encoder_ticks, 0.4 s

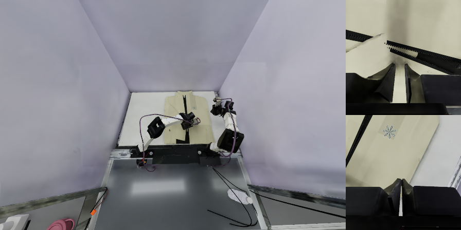R joints -23 81 60 -29 -35 -34, 356 -364 167, 71 32 -63, 41 -91 0, 0. L joints -59 129 103 -46 5 15, 240 -106 32, 8 -30 -95, -97 -26 0, 18. Camera -153 16 959, 51 0 -86, -1 -100 -1
1788,2965,2733,1715,1651,1667,0,1374,3519,3219,1524,2104,2221,18

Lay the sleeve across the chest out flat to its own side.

1788,2966,2733,1715,1651,1667,0,1372,3532,3236,1501,2101,2223,0
